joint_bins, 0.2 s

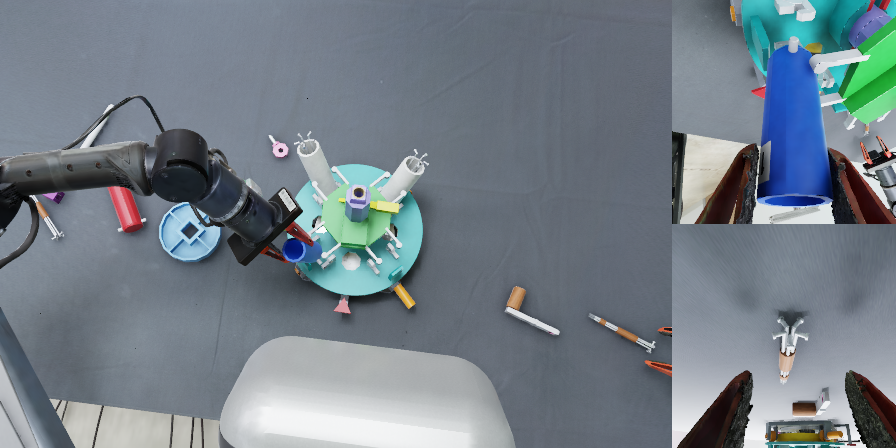R joints 1 90 -75 31 -36 99, 277 -477 50, 20 50 -85, -93 37 0, 47. L joints -34 136 -60 -11 59 -112, 344 98 184, -17 -54 -82, 69 -66 30, 34. Camera 159 23 1027, 26 3 -96, 10 -99 0

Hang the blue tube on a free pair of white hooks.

128 128 128 128 128 128 149 128 130 126 129 128 128 63
